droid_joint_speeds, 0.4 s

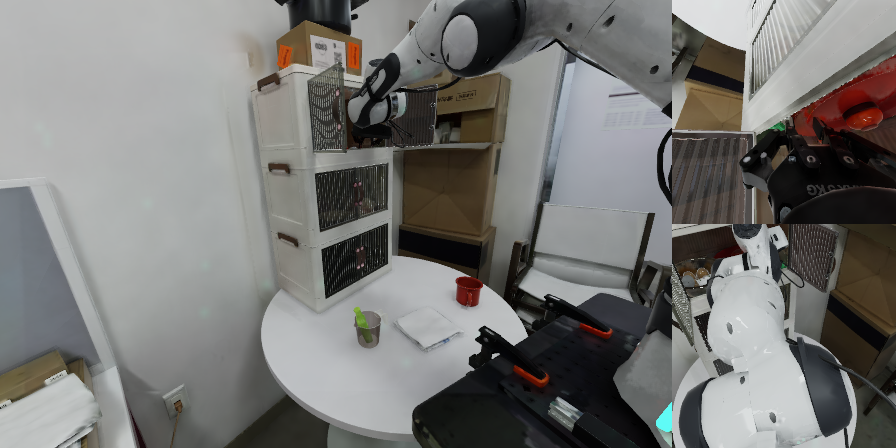R joints 10 45 -25 -67 7 152 30, 901 -128 579, 63 -28 -72, 54 82 16, 37. Camera -5 477 594, 86 -42 -30, -46 -89 -6

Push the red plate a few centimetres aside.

[0.12, -0.15, -0.10, -0.32, -0.31, 0.38, -0.35, 0.58]
